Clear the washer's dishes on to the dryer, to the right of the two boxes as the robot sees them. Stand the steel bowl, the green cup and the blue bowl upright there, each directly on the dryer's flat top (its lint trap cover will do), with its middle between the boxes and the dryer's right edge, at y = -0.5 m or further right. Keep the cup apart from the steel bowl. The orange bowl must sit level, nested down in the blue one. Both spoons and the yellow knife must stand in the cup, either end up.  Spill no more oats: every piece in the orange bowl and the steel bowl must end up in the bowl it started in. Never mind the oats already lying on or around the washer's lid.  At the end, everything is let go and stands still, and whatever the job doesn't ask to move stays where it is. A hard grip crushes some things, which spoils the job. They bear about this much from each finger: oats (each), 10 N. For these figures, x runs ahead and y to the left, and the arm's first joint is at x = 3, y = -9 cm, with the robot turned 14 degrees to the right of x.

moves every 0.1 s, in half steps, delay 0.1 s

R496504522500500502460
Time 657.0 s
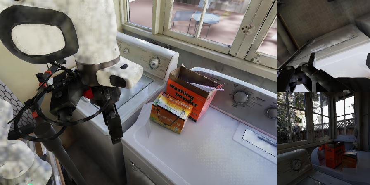C542 R485598310503599485463515592085e364524298

R492510545502502502460
R487514574504502504460
R485518594505504506470
R481520602507504505478
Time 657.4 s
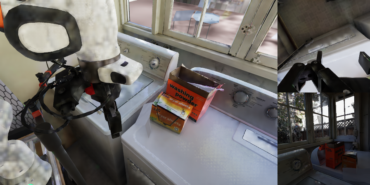C542 R484599317502599486462514592055e365524298

R481522602507506507487
R481522602507506507500
R481520600507506505500
R483518600507506505500
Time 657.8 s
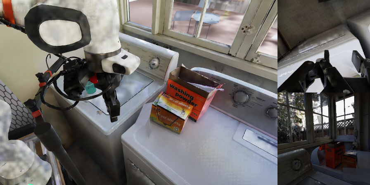C542 R481602332499599488463511592042e368523299

R485516602507506505500
R490516603507506505500
R492514603507504505500
R494514605506504503500
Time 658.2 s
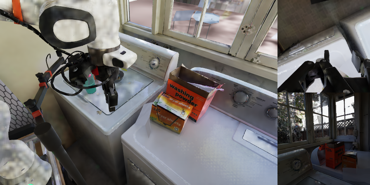C542 R478605344496599490464508593042e371522301

R494514607506506503500
R494514607507506505500
R492512607507506505500
R494512607507506505500
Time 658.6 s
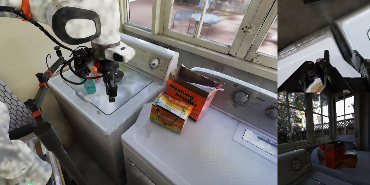C542 R475608358494600492465506593042e376520304

R494512607507506505500
R492514607509504505500
R492514609509504505500
R492514609507504505500
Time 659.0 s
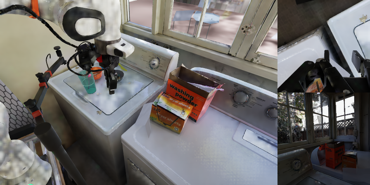C542 R473611374492600495465502594042e382519308

R492514609507506505500
R490514609507506505500
R490514609507504505500
R490514609507504505500
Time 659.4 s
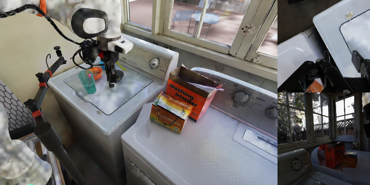C542 R471613386490599497466500594042e388519312

R490512611507504505500
R490512611506504503500
R490514611506504503500
R488514612507504505500
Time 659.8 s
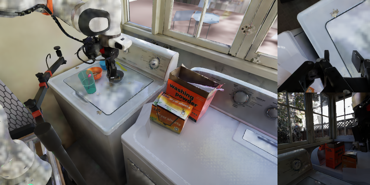C542 R469616402489599499466497594042e394519319

R488514612507504505500
R488514612507504505500
R488514612507504505500
R486516612507504505500
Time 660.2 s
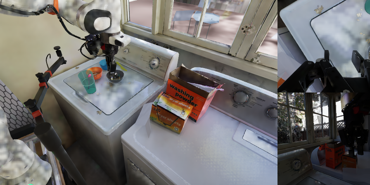C542 R466619414488599501466495594042e400520324

R487516614507504505500
R487518614507504505500
R486518612507504507500
R486520612507504507500
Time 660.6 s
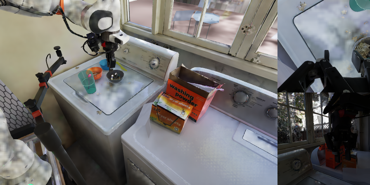C542 R463622430486599503467492594042e407523332

R488520612507504505500
R486522612507504505500
R486522612507504505500
R488524610507504505500
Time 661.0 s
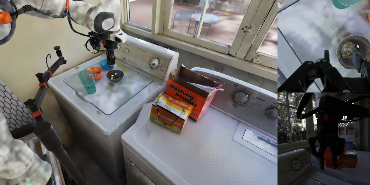C542 R460625444484599506467489594042e413527340

R488524610507504505500
R490526609506504503500
R490526609506504503500
R490528607506504503500
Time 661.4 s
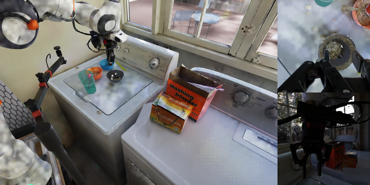C542 R458629457481598509468485594042e417532347

R490528607504504504500
R492530607504504502500
R492532607504502502500
R490532607504502502500
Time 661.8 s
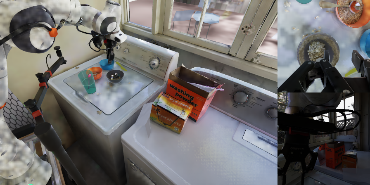C542 R455633470479597512469482593042e421539355

R490532605506504503500
R498524581
R499526570
R500524562
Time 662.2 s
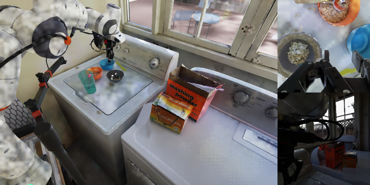C542 R452638483477596514470479593042e424547363

R499524558502502500500
R499518548
R499520536
R500520524
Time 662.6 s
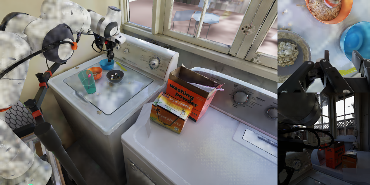C542 R451642489476596516470477593042e425553368

R500520518
R501518516
R501518516
R501516516
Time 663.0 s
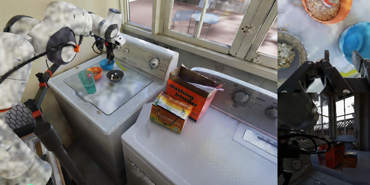C542 R450645491475596515470477593042e426556370

R501518516
R501514514
R503508512
R505502512
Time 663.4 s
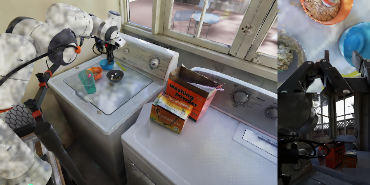C542 R449648492475596515470477593042e426557370

R507498509
R507498509
R505500508
R503502506
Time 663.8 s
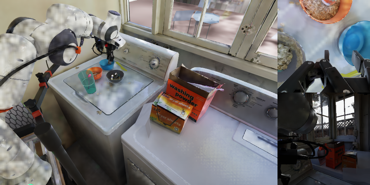C542 R450648492476596516471478593042e426557371

R502502504
hold
hold
hold
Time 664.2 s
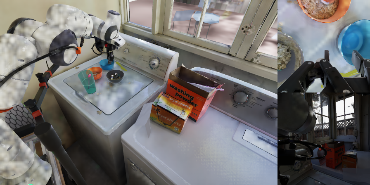C542 R450648493477596516471478593042e426558371

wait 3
R491516509
R484532522
R479552532
R477566538
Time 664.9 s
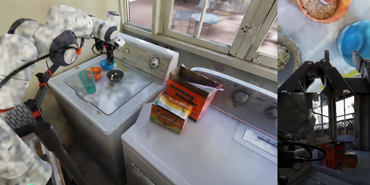C542 R448651495477596515471478593042e425560373

R479574534
R483576528
R490562521
R495544514
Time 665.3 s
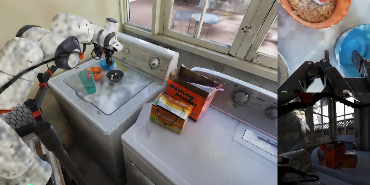C542 R444662498477596515471478593042e425566377

R501522510502502500460
R505508508502502500460
R504500504502502500461
R502498502500502500470
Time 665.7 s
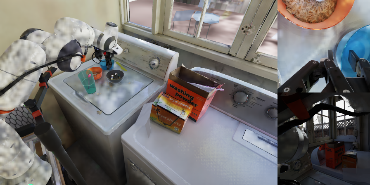C542 R444665500477596516471478593026e425569378

R502498502500500500479
R502500502500500500488
hold
hold
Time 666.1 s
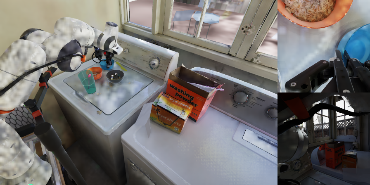C542 R444665500477596516471478593004e425569378

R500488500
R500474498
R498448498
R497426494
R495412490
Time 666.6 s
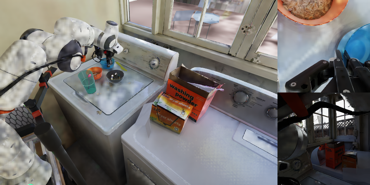C542 R445661501478596517471477593003e424568378

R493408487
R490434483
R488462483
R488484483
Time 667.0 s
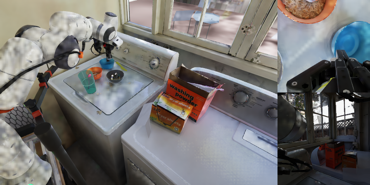C542 R446650502478596518471476593000e424565377

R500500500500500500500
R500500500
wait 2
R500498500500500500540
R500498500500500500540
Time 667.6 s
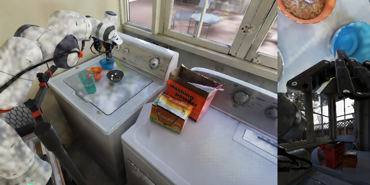C542 R446650502478596518471477593003e424565377

R500498500500500500539
R500496500500500500531
R500522500498500502523
R500548502496500504514
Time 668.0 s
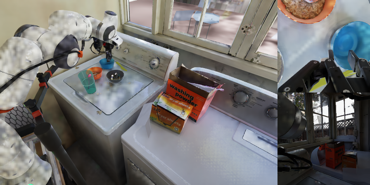C542 R446650502478596518471476593037e424566377

R495572507496500504506
R489586511
R487576515
R490558517
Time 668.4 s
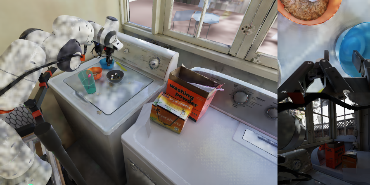C542 R444661502477596515472478594043e424570379

R495532514502498500460
R501512510502498500460
R503500508502498498461
R505496506502498498470
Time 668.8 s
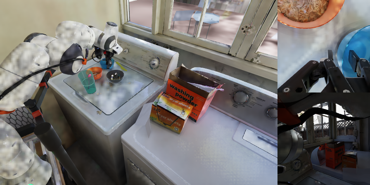C542 R443666503476596515472478593022e424574381

R502498504502498500478
R502500502502500500487
hold
hold
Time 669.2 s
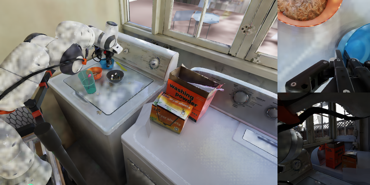C542 R444665504477596516472478593004e424574381

R500488500
R500474500
R498448500
R498424498
R495410492
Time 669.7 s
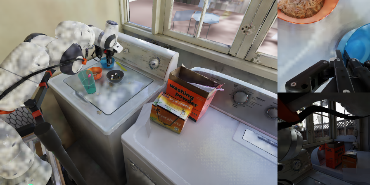C542 R445662505478596518472476593004e424573381

R493406487
R491430485
R488456483494500505497
R486480483494500505497
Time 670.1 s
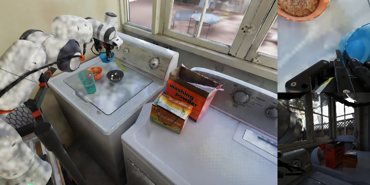C542 R445652506479596518471476592004e423570380

R487490485494500505497
R487492487496502504497
R489492487496502504497
R489492489
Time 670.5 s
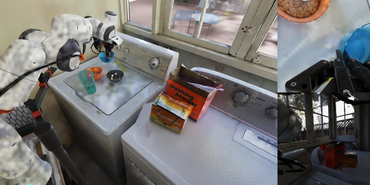C542 R445651505478596517471477593004e423569379

R491492491
R491492493
R493494495
R495496494
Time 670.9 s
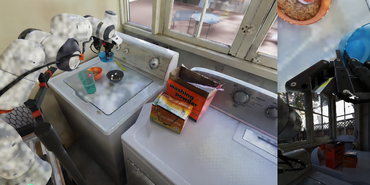C542 R444651504477596516471477593004e423569379

R498500496
hold
hold
hold
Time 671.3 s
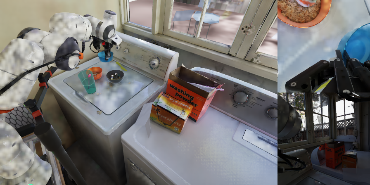C542 R443650504477596516471478593004e423568379

hold
hold
hold
hold
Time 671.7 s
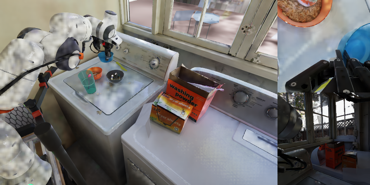C542 R444650503477596516472478593004e423567379

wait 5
R512490477
R521478450
R526472437
R529464419
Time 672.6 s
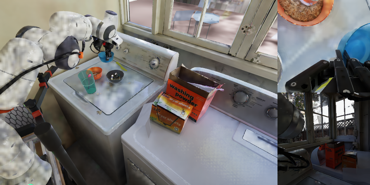C542 R446649500477596517473477593004e424563376

R528462409
R525464403
R525466399
R525468399
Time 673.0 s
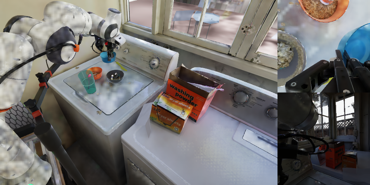C542 R451644490476596517473477594004e425554369

R525468401
R525468401500500498497
R525468401
R523470403
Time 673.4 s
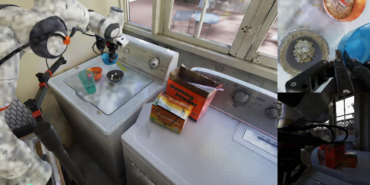C542 R456639476476596516474478594004e425544359

R523470405
R525470407504500498497
R526472409
R528472409504500498497
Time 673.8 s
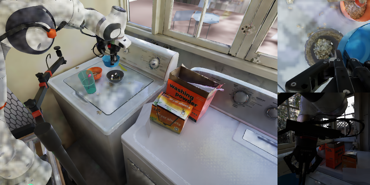C542 R461636463476596516475478594004e422536350

R527472407502500498497
R530472409502502498497
R530472409
R530472409504502498497
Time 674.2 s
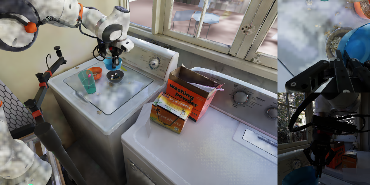C542 R466632447477596517478478595004e418530341

R528474411
R528474411502502498497
R528474411
R526472413502502498497
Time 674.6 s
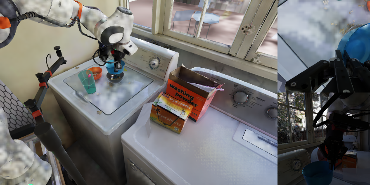C542 R471631435478596517480478596004e414526335

R526472411
R526474409502502500497
R524474411
R524474411502502500497
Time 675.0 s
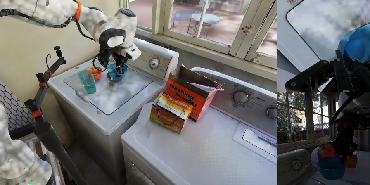C542 R476629419479596518484478596004e409523328

R524474411
R524474413502502500497
R524476413
R524476415502502502497
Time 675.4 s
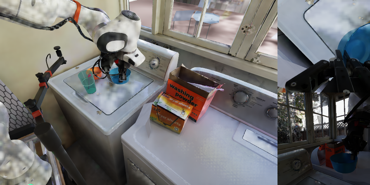C542 R480627407480596519486478597004e405521324

R526478415
R526478417502502502497
R528478417502502500497
R530480417502502500497
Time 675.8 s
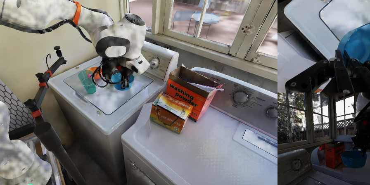C542 R485626391480596520491478597004e401520319

R530480417502502500497
R532482417502502500497
R534482414502502500497
R536484414500502500497
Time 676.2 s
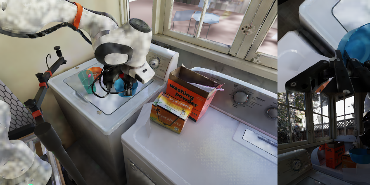C542 R489626379481596521495477597004e399519316

R540486414500504500497
R542490416498504498497
R546492413498502498497
R546492413496502498497
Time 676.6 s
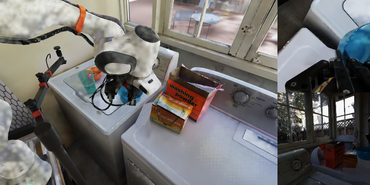C542 R494626365482595524501476597004e399519314

R552496411496502498497
R556498412496502498497
R560502414496502500497
R564506416494504501497
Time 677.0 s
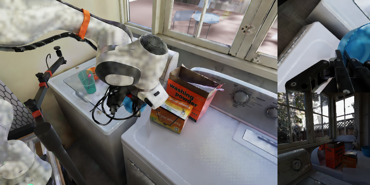C542 R499626354484595526505475597004e400519312

R573512417494504501497
R581514420494504501497
R587516422494504501497
R591520423494504501497
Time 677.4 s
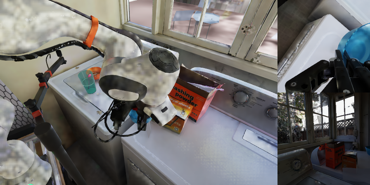C542 R506629340486595527512474596004e404520312

R596524429494504501497
R598526433494506501497
R602530436494506501497
R605532440496508498497
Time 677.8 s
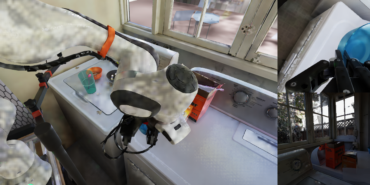C542 R515633329486595527518476595004e413522312

R609536446496508498497
R612540451498508498497
R614544455498508498497
R616546457498508498497
